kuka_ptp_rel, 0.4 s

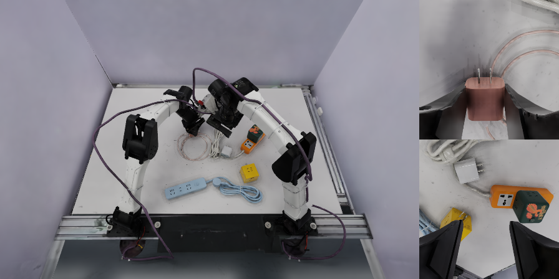R joints 38 118 125 -82 5 -20, 339 -75 188, 24 8 -97, 82 -55 16, 55. L joints -20 138 117 -57 29 45, 442 80 23, 1 -51 -86, -94 -31 18, 43. Camera -112 12 853, 52 0 -86, -1 -100 0

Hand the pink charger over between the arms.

R: PTP_REL {A1 5.16, A2 -4.67, A3 -6.67, A4 6.35, A5 3.17, A6 -12.00}
R: GRIP(54.2)
L: PTP_REL {A1 0.12, A2 -1.36, A3 7.55, A4 -10.86, A5 0.17, A6 -8.09}
L: GRIP(0.0)
